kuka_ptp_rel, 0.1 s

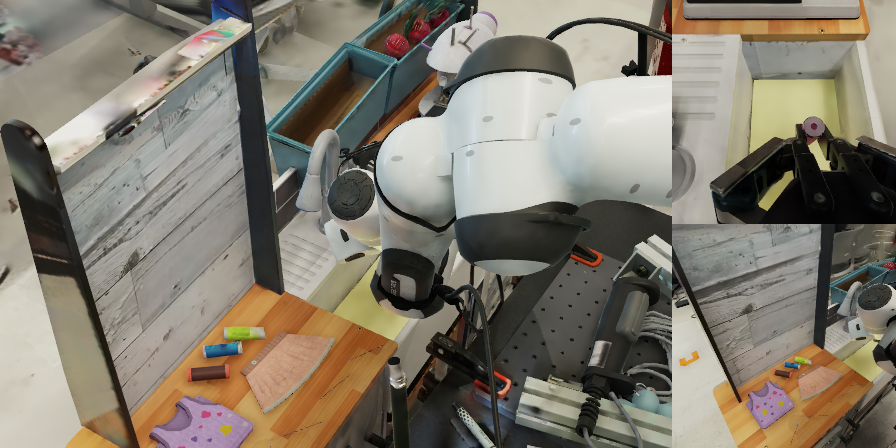R joints 39 84 -39 -101 14 167 -82, 573 -147 -7, 9 -61 -79, -99 -13 -1, 21. Camera -5 795 1050, 45 -58 -68, -79 -62 0

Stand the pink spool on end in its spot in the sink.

PTP_REL {A1 -0.38, A2 1.20, A3 0.14, A4 1.34, A5 0.10, A6 -0.13, A7 0.39}
GRIP(0.2)
